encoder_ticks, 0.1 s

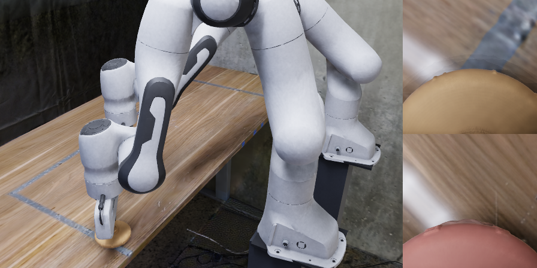R joints 37 48 13 -81 -12 127 51, 498 281 106, -1 -1 -100, 73 -69 0, 21. L joints 17 20 12 -145 -14 164 52, 381 489 47, -1 0 -100, 58 -81 -1, 39. Camera -216 1042 757, 44 -75 -50, -86 -51 0
2465,2593,2196,1126,1914,3493,2631,21,2246,2275,2185,397,1889,3911,2635,39

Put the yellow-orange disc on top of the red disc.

2465,2596,2196,1135,1914,3490,2628,16,2254,2277,2174,398,1880,3916,2647,40
